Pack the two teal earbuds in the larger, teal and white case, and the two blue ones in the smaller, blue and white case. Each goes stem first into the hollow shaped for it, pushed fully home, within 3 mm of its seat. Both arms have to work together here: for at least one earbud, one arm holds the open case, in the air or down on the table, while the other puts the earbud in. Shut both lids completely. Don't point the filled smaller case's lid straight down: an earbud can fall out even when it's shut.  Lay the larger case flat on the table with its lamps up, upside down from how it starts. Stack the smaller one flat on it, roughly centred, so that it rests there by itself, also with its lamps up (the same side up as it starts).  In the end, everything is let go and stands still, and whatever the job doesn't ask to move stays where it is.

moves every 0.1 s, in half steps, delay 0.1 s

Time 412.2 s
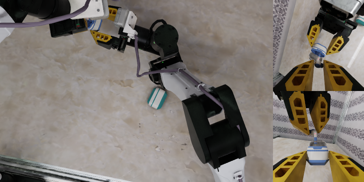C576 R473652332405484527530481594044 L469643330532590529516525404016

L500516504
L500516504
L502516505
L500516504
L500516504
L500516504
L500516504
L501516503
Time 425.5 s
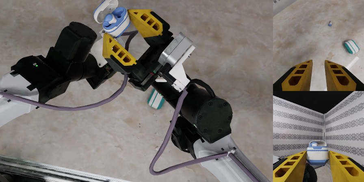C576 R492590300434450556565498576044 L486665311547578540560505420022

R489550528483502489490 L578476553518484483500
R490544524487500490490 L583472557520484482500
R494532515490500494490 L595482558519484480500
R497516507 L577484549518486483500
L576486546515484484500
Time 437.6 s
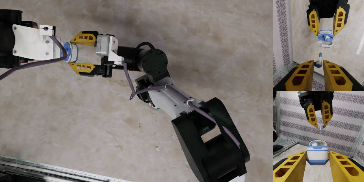C576 R461642307402478502507478597044 L448627308524590535491538408016

R473570524490498487490 L506544511486528518500
R489556517491500490490 L514548514488532519500
R494548515493502491490 L516546515489528517500
R495544513494502493490 L513546510490520513500
R497544514492502493490 L512540507493512508500
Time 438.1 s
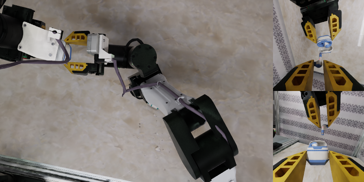C576 R457646309402480500504479598044 L449632311521594528474533409016

R497544514492502493490 L515538506493506506500
R496540511492500493490 L515542506493504506500
R498530510495500496490 L515548506493502506500
R500512506 L514552508493502506500
L514556508493502506500
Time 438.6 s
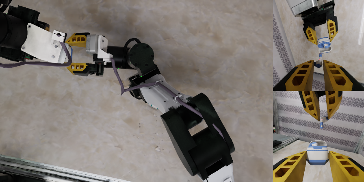C576 R456652311401484501504483598044 L450634311521594527470532410016

R502494501 L513550510493502506500
R502494501 L511544511493500506500
R503494499 L509540510493500506500
R503496499 L507538509496500505500
R501496498 L508536507496500505500
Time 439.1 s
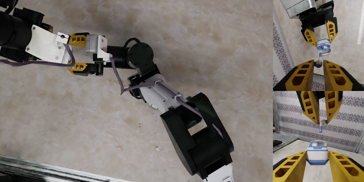C576 R456652311401484501504483598044 L451636311521594525469531410016

R501496498 L506534507496500505500
L504530506496500505500
R502496501 L500522504
R501496498 L499510504
hold
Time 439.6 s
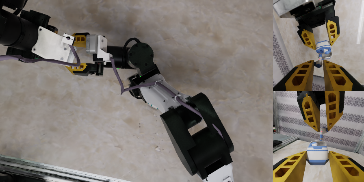C576 R456652311401484501504483598044 L452640312520595524468529410016

R501496498
R502496501
hold
hold
L501506498492496499500
L501512496488494497500
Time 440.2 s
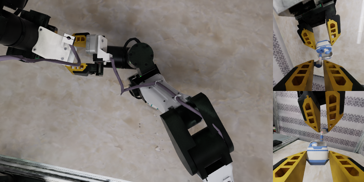C576 R456652311401484501504482598044 L452641313519595524468529410016

L503514497488494497500
L506508496493496495500
L504498495496498494500
L505496493
L503496493
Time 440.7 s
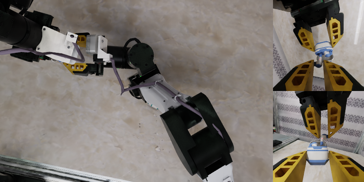C576 R456652310401483501504482598044 L452644313518596521470526408016

L503496493
L503496493
L503496493
L503496493
L502496494
L501496496
